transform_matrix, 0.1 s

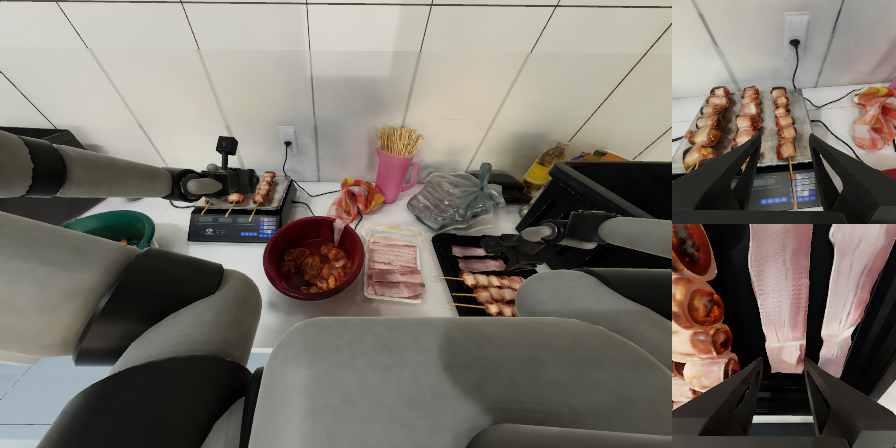R 399 -482 18, -1 1 -100, 100 -5 -1, 50. L 579 335 217, 87 -10 -49, -12 -99 -2, 57. Base. Camera 64 62 539, 70 -1 -71, 0 -100 1
right matrix: 0.052 0.999 -0.006 0.399 0.999 -0.052 0.010 -0.482 0.010 -0.006 -1.000 0.018; gripper: 0.050
left matrix: 0.481 -0.118 0.869 0.579 -0.072 -0.993 -0.095 0.335 0.874 -0.016 -0.486 0.217; gripper: 0.057
base: 0.000 0.000 0.000

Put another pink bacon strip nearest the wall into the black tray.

right matrix: 0.051 0.999 -0.006 0.399 0.999 -0.051 0.011 -0.483 0.010 -0.007 -1.000 0.018
left matrix: 0.481 -0.118 0.869 0.579 -0.071 -0.993 -0.095 0.335 0.874 -0.016 -0.486 0.217; gripper: 0.058
